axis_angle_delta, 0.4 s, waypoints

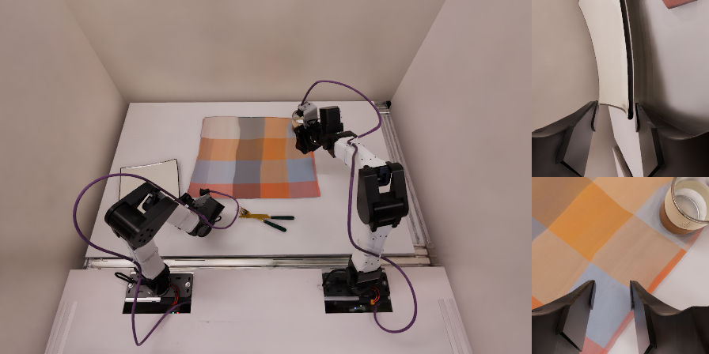R 478 -159 111, 60 50 -63, 63 -78 -1, 35. L 250 327 25, 63 71 -32, -18 -27 -95, 37. Camera -170 -28 966, 51 0 -86, -1 -100 -1

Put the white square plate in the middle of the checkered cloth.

right position: -15.8 4.5 -2.3; rotation: -0.12 0.07 0.99 31.1; gripper: 3.6
left position: 2.4 0.4 -0.1; rotation: -0.71 -0.54 -0.44 3.9; gripper: 3.7
